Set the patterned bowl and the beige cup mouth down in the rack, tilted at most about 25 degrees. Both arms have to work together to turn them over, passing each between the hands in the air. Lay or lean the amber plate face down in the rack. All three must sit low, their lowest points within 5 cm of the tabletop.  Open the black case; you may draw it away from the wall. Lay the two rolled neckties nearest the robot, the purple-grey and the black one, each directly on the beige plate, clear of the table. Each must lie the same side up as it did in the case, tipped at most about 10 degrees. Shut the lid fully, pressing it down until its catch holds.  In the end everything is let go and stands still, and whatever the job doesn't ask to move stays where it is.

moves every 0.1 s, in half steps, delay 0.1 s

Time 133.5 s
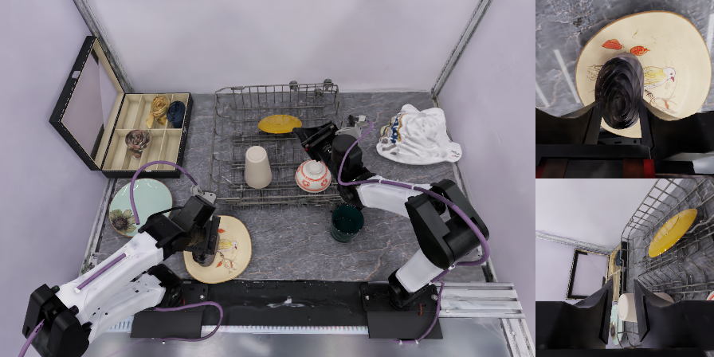C560 R518691397462512592545589507028 L448730329509591540598499481047

R546474405529452424500
R547484403527450423500
R547494403526450422500
R547500400523450422500
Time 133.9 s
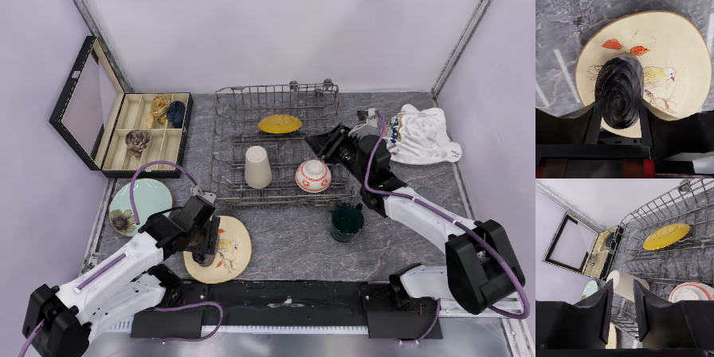C560 R525682385448512584567567532028 L448730329509591540598499481047

R548504399523452422500
R549502397523452422500
R549492397524452423500
R551480399526450424500
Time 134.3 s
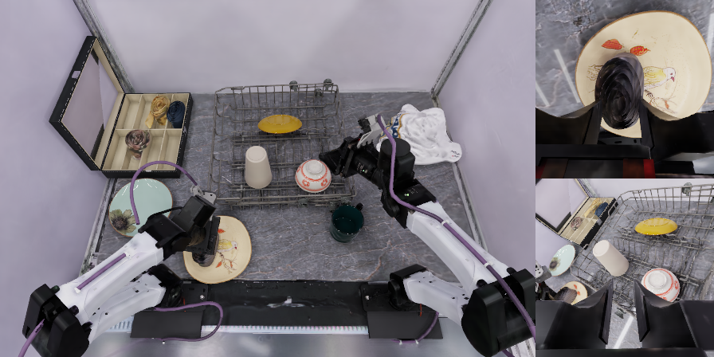C560 R531681373438521576576540551028 L448730329509591540598499481047

R551476399524450426500
R538488422516462445500
R523502446505474464500
R509512465497484482500
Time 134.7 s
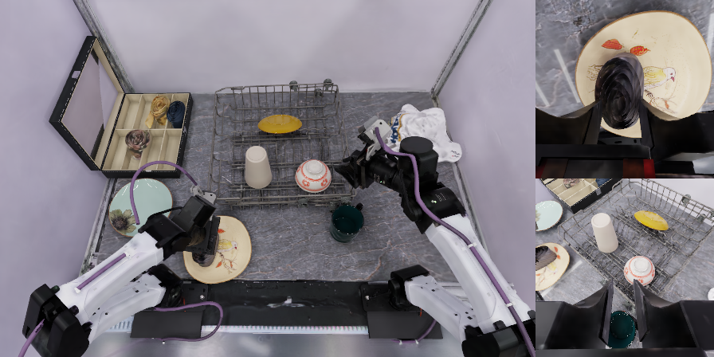C560 R539676360432532566571504570028 L448730329509591540598499481047

R506506478495492490500
R503492487498494496500
R502486491
R502484494
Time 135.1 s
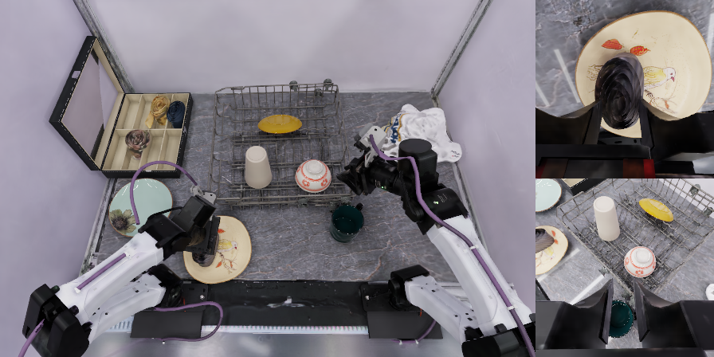C560 R539679357432539562568501574028 L448730329509591540598499481047

R501488496
R500494497
hold
R500496500
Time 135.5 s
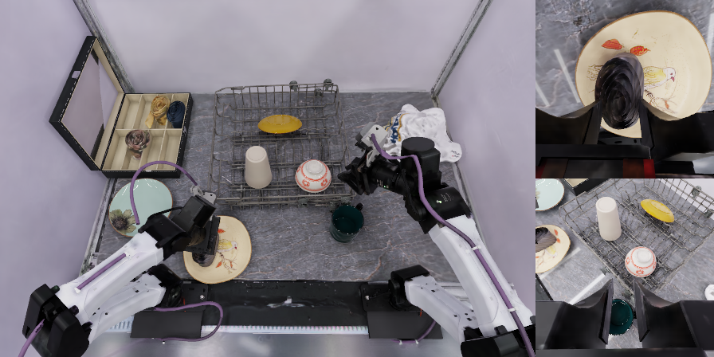C560 R540678357431539561567501574028 L448730329509591540598499481047

R499496502
hold
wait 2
L500500500500500500516
L500500500500500500516
